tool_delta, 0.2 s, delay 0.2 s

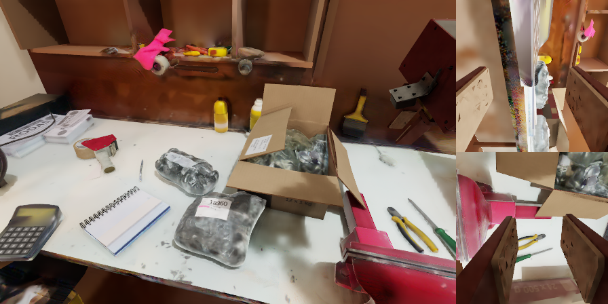R 291 161 322, 2 94 35, 7 -35 94, 27. L -557 520 261, 33 3 94, 2 -100 2, 47. Base. Camera 535, 0 54 84, 100 -1 0

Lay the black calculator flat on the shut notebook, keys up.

R500500500500500500499 L503497500497506498499 B500500500
